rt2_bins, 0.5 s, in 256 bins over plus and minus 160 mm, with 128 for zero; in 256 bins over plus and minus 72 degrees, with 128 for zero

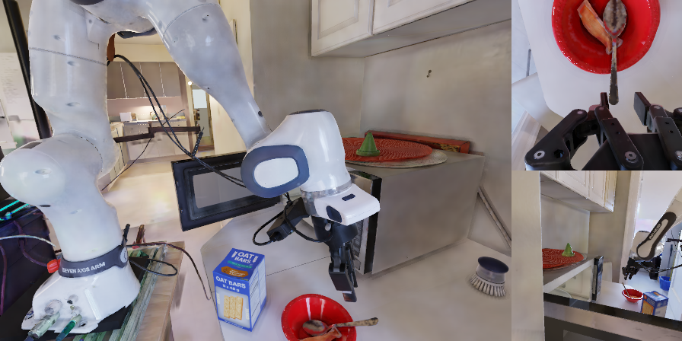R 523 -163 141, 22 -13 -97, 54 84 1, 36. Camera 301 -510 491, 13 95 -27, 99 -15 -4

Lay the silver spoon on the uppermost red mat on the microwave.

0 127 128 128 128 128 128 150
